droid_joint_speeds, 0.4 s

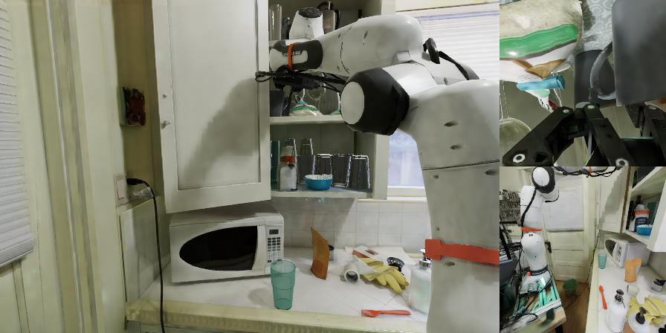R joints 5 11 -26 -63 -2 134 23, 728 -238 766, 78 -38 -49, 53 82 22, 34. Camera -83 414 569, 86 -50 -10, -50 -86 -2

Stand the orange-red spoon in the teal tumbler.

[0.19, -0.46, 0.05, -0.48, -0.46, 0.14, 0.25, 0.61]
